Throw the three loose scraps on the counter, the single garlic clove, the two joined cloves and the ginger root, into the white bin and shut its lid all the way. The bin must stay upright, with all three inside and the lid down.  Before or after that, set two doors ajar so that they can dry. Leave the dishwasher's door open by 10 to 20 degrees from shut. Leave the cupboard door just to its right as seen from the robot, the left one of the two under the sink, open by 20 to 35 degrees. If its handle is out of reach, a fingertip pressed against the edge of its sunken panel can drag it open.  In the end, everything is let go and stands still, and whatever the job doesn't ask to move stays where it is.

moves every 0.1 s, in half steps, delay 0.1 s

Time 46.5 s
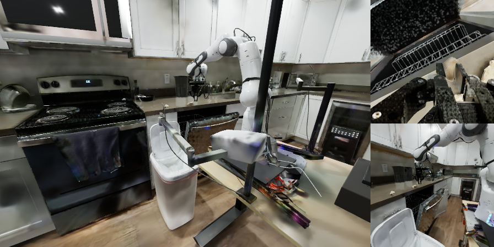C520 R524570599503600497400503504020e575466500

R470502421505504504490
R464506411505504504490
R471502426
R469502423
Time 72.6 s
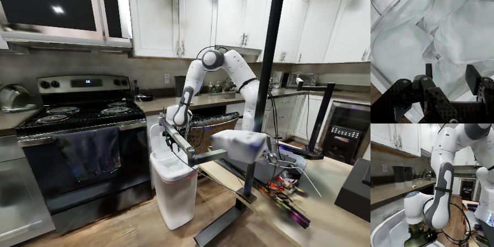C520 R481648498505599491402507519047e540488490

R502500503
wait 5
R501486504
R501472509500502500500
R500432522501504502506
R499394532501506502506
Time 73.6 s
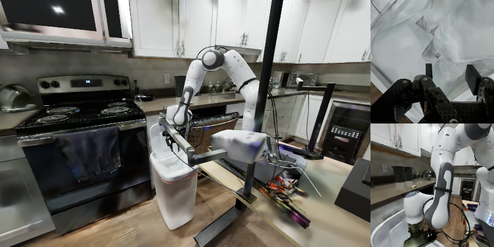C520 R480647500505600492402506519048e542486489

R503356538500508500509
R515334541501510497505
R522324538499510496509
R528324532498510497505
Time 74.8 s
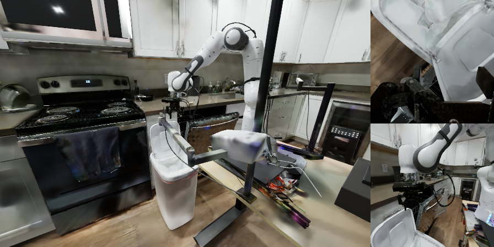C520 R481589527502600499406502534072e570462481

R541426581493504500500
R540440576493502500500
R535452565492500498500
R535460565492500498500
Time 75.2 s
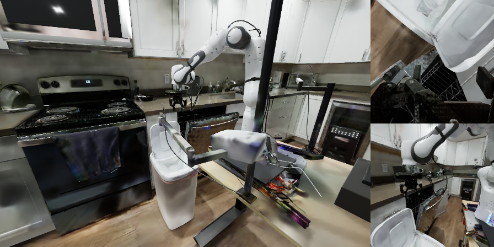C520 R486580542502600500408502538072e574460482

R534466566493500500500
R535470572493500500500
R527480549491498501500
R526482550491498501500
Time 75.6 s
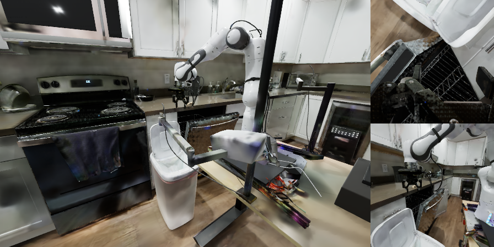C520 R492576554502600501409501541072e575460484

R524486556491498501500
R528484568491498501500
R521488553490498499500
R523488557490498499500
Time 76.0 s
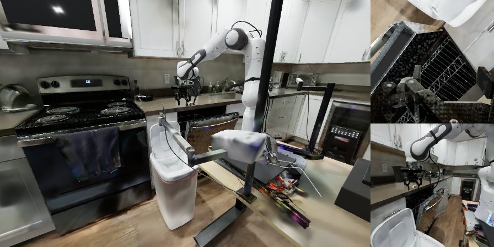C520 R496574564502600502409501542072e575461487

R520488561491498501500
R524486570491498501500
R518488553491498501500
R520488556491498501500
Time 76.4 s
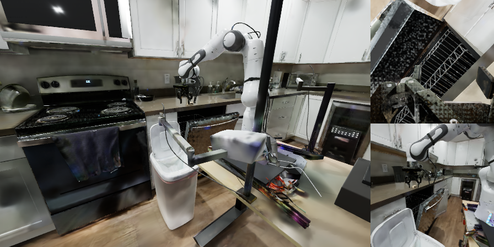C520 R499572573502600502410501544072e575462490

R520488561489498502500
R523486571489498502500
R517488556491498504500
R518488560491498504500
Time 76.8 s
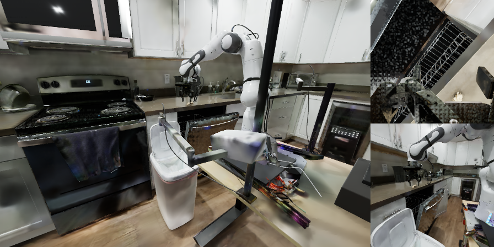C520 R504570585502600503411501546072e574464494

R519488562491498504500
R523486571492498503500
R516490554491498504500
R514492555491498504500
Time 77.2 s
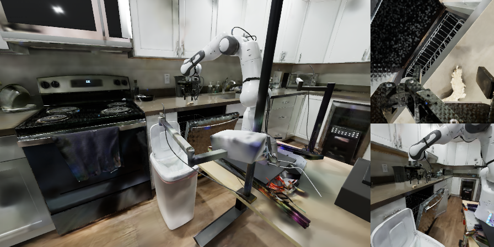C520 R508568596502600504412500548072e573467498

R512492552491498504500
R512490552491496504500
R512492547491496504500
R509494539491496504500
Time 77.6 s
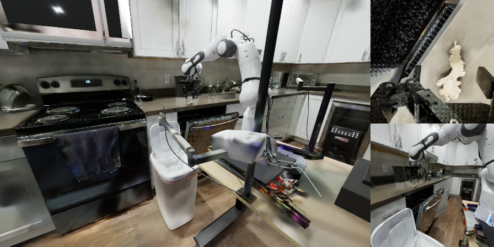C520 R511566603502600504413500549072e572469502

R504496524491496504500
R501498516491496504500
R500498512491494504500
R502498511491494504500
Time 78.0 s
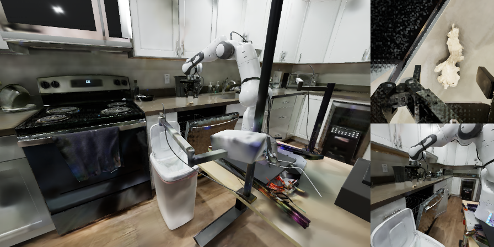C520 R513566609502600504414500550072e571471505

R502496511489494505500
R502498511489496505500
R502498511489496505500
R501498509491494504500
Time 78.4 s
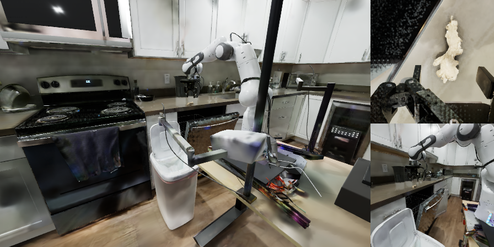C520 R513565611502600504414500551072e571472507

R499500503491494504500
R498500497491494504500
R498500494491494504500
R499500491489494505500
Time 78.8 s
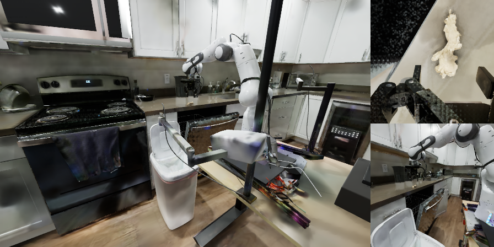C520 R514565613502600504414500551072e570473508

R499500491489494505500
R499500491489494505500
R498500494493494504500
R498502497495496503500
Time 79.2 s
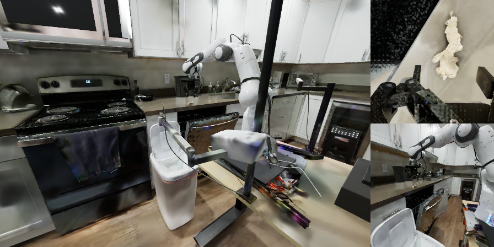C520 R514565613501600501413500550072e570474509

R495502496
R495502496
R496500498
hold
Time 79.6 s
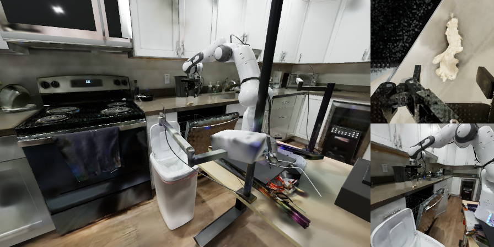C520 R514565612500600500413500549072e570474509

hold
hold
hold
hold
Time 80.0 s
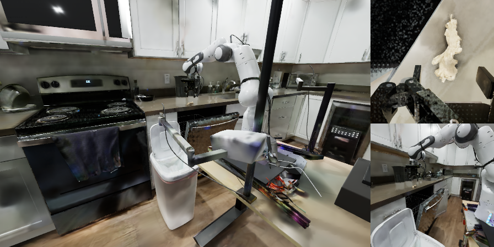C520 R513565612500600500413500549072e570475510

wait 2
R500510500
R501520502
R501544504
R501566509
R499578510
R499582510
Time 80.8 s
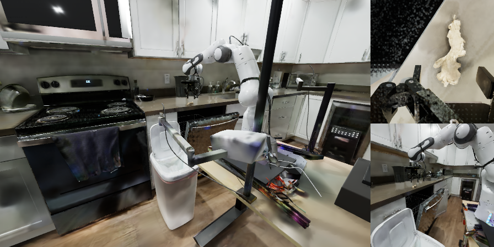C520 R514570612501600498413502549072e570476511

R497566507
R496550505
R496530505505498504500
R496518505505498504500
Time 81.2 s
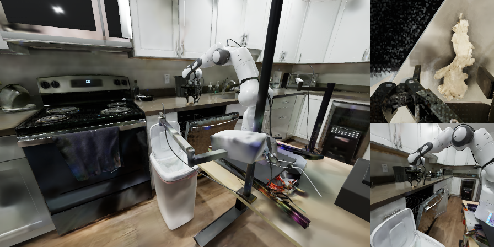C520 R514580613502600498413503549072e568479513

R498510504505498504460
R498508504505500504460
R497508502505500504460
R498508501505500504460
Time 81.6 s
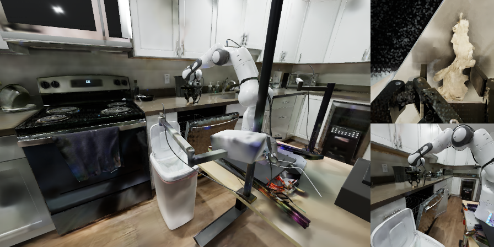C520 R514580613502600498413502549048e568479513

R498506501504500502460
R498506501504500502460
R499506498504500502460
R501506497502500503460
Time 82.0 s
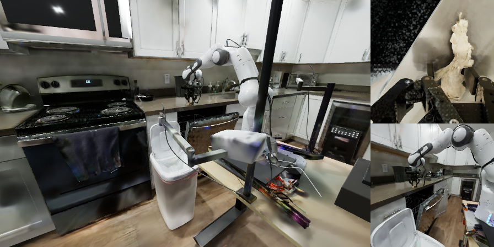C520 R514581614501600499413501549043e568479513

R502506496
R501504494
R501504494
R501504494
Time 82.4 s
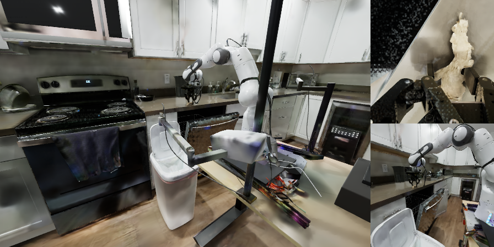C520 R514581614500600501413499549043e568478513

R503494493
R502482492
R506450487
R508418483
R510404482
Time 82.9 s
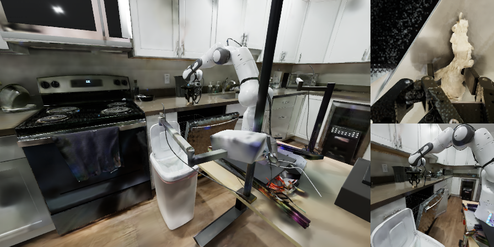C520 R514580614499600501413499549043e569477512

R510398482
R509422485
R510448489
R507470493
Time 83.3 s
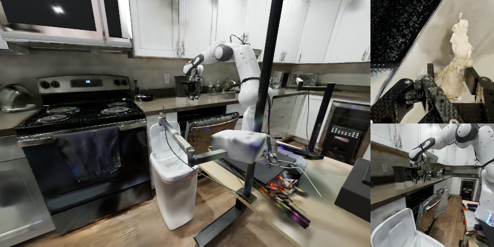C520 R514569612498600501413498549043e571474509

R507482496
R507482496
R506480498
R504480499
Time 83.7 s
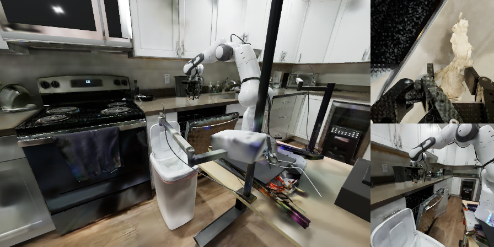C520 R514569611498600500413499549043e571473508

R504480502
R503486505
R504494507
R503500505
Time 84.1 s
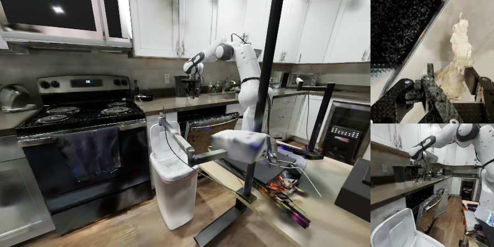C520 R515566611499600500412499548043e572473508

R503504505
R501506504
R501506504
R499506503
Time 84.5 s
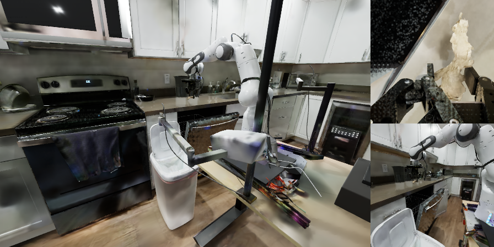C520 R515566611500600500412500548043e572473508

R499506503
R499504503
R498504504
R498502504
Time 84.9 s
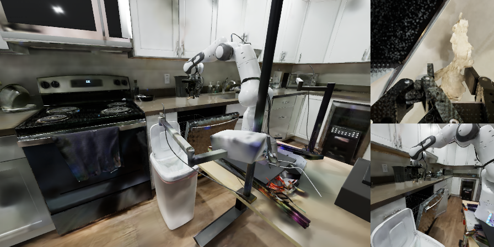C520 R515566611500600500412500548043e572473508

R497500502
R497498502
hold
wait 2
R494504487500498500490
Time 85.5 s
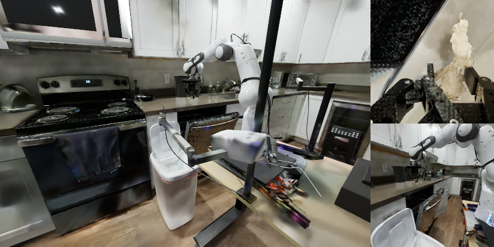C520 R515566611500600500413500549043e571473508

R490506473499494498490
R479510447499490498490
R473514422499486498490
R475514411498484501490
R476510401499482503490
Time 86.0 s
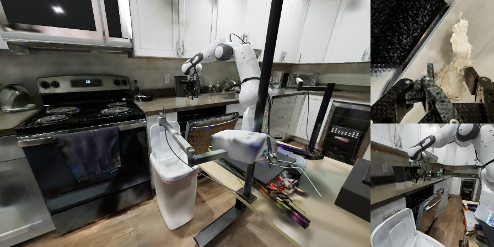C520 R511568606502600499411502545043e570472506

R477506395501482504490
R478504393501480504490
R488500415501484504490
R486502413502482503490
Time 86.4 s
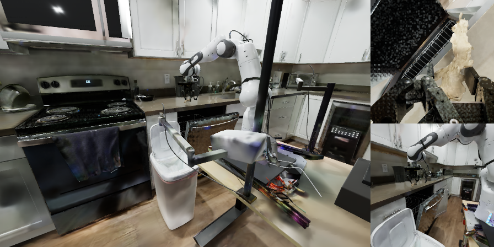C520 R505571592502600497407503537043e571469501

R485504412502482503490
R480508401501480504490
R485504419502482506490
R487504418502482506490
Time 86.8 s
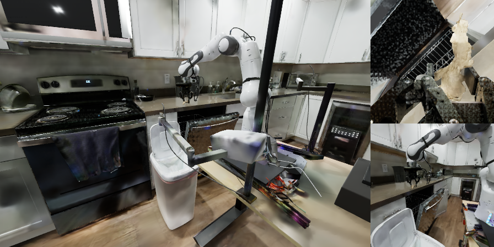C520 R501572581503600496405504531043e572466496

R486504416503482505490
R483506404502478503490
R487502422502482503490
R485502419501482504490
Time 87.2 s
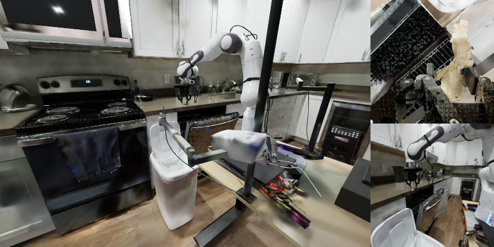C520 R498574572503600496403504525043e572464493

R484504417502482506490
R480506408502480506490
R487504422502482506490
R486504421502482506490
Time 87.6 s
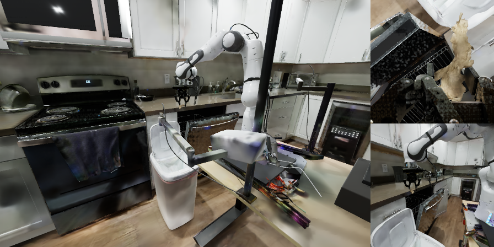C520 R493576561503600495402504518043e573463489

R487504418502480506490
R482506407501478504490
R488502427501482504490
R487508425502482506490
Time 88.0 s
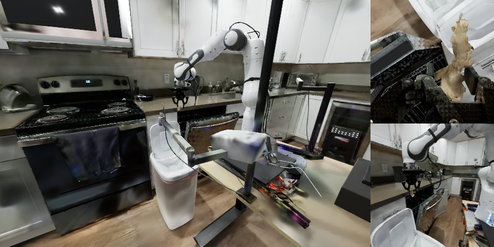C520 R489577550503600494401504510043e573462486

R487514422502480506490
R487518418502480506490
R484526410501476504490
R484532410501476504490
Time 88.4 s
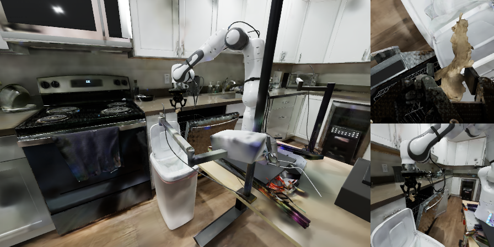C520 R485581538504600494400504502043e572461484

R488532419501476504490
R490542426502476506490
R492550429500476507490
R493552438499476506490
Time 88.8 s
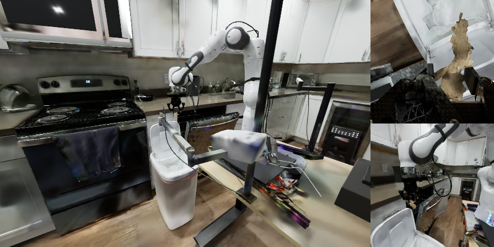C520 R482587526504600494400503493043e571461482

R495562441499476506490
R492570443499476506490
R493570449499476506490
R495576453498476504490
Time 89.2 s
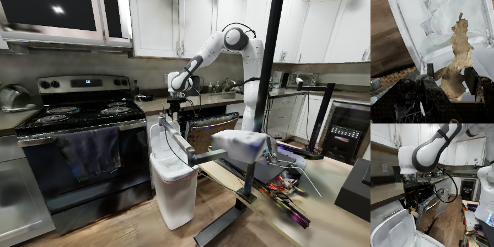C520 R481595519504600493401503485043e568463482

R498580456499476503490
R499582458501476504490
R499586462499476506490
R502590463499476506490
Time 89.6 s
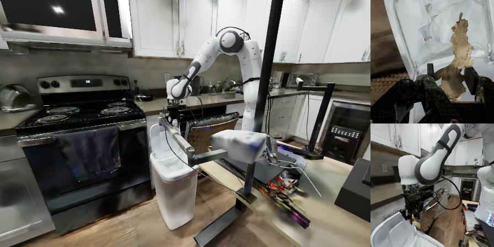C520 R480607512505600493403503476043e562466484

R501592466499476506490
R502566475499482506490
R501568473498482504490e473530527
R501570473499480506490
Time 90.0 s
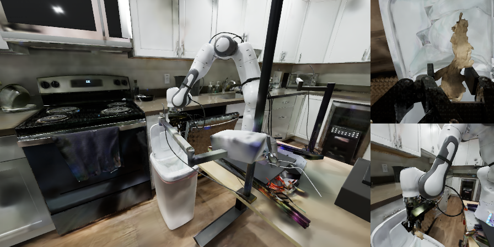C520 R481621508506600492406503467043e555472488

R500578471497478507490
R497562478497484507490
R499564477496484505490
R496560479496484505490
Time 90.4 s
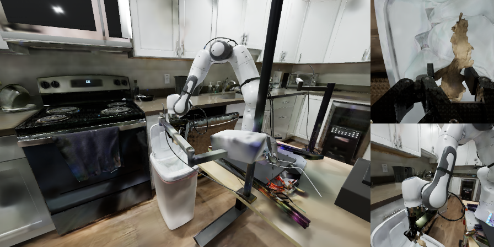C520 R482631504506600492408503461043e550477490

R493556478496484505490
R491552479497484507490
R490546480497486507490
R490528485499488506490
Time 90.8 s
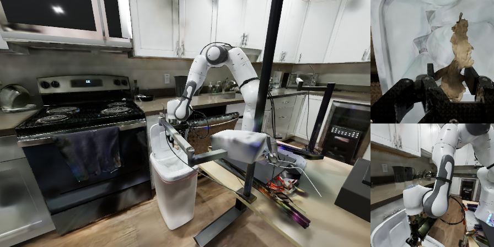C520 R483641502507599491410502456043e546483493

R491522489499490506490
R490516492499490506490
R491514494499490506490
R494516494499490506490
